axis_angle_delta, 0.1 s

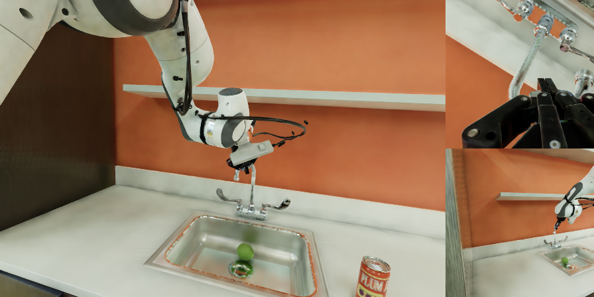R 742 -222 206, 57 -9 -82, -42 82 -39, 0. Camera -72 -363 427, 95 28 -17, 29 -95 6

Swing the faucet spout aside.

position: -1.6 1.6 -0.2; rotation: 0.48 0.08 -0.87 8.0; gripper: 0.0
